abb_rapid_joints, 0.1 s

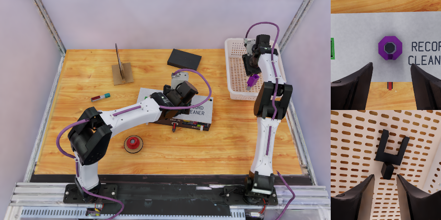R joints -8 151 138 -46 1 -20, 593 -409 32, 50 -10 -86, 15 -97 20, 34. L joints -52 107 82 -25 -28 -32, 338 -27 135, 71 -15 -69, -18 -98 3, 59. Camera -171 17 974, 50 1 -87, 1 -100 0
T_ROB_R: MoveAbsJ [-8.5,151.2,138.5,-46.2,1.2,-20.4], vmax, fine, tool0;
T_ROB_R: g_MoveTo 33.9;
T_ROB_L: MoveAbsJ [-52.4,106.9,81.9,-25.3,-28.0,-32.3], vmax, fine, tool0;
T_ROB_L: g_MoveTo 58.9;

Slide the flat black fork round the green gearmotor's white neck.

T_ROB_R: MoveAbsJ [-8.5,153.1,141.7,-46.5,1.5,-20.5], vmax, fine, tool0;
T_ROB_R: g_MoveTo 33.1;
T_ROB_L: g_MoveTo 58.6;
